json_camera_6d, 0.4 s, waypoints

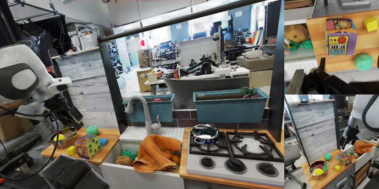R -291 134 591, 26 79 56, -91 0 42, 89. Camera 411, -19 -94 -30
{"arm": {"position": [-0.291, 0.134, 0.591], "rotation": [-0.329, 0.615, -0.716, -0.909, -0.001, 0.416], "gripper": 0.089}}

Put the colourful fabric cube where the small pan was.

{"arm": {"position": [-0.295, 0.130, 0.579], "rotation": [-0.321, 0.605, -0.729, -0.911, 0.012, 0.412], "gripper": 0.089}}
